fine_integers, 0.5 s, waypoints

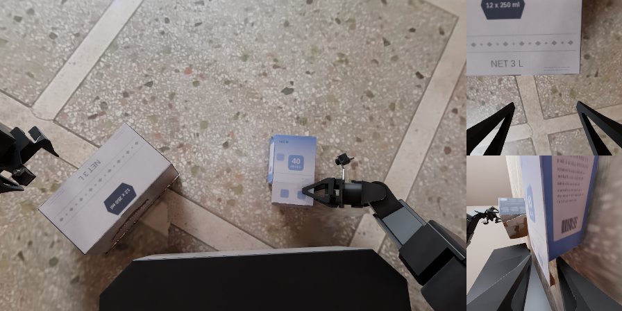R 332 -175 57, 14 91 -40, -6 -40 -92, 39. L 395 468 196, -24 -25 -94, -72 69 0, 99. Camera 226 64 950, 23 -5 -97, -5 -100 4
33214,-17520,5679,-19796,1507,-956,3927,39535,46801,19593,11021,-25862,2008,9930

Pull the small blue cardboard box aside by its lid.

33441,-17032,7238,-19836,1557,-932,1512,39549,46784,19600,11025,-25868,2014,10000
